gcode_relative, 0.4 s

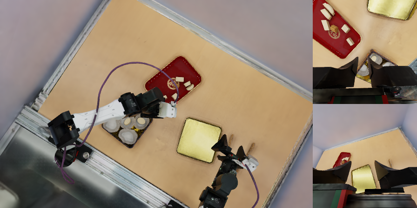R 361 -277 235, 98 6 -20, -2 -94 -34, 81. L 326 66 109, 25 -41 -88, -89 -45 -5, 33. Camera 183 -42 1485, 12 8 -99, 52 -85 0

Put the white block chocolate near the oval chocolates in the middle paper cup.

T2 G91 G1 X32.1 Y-4.5 Z-10.5 A-0.2 B1.5 C10.7 S33.3
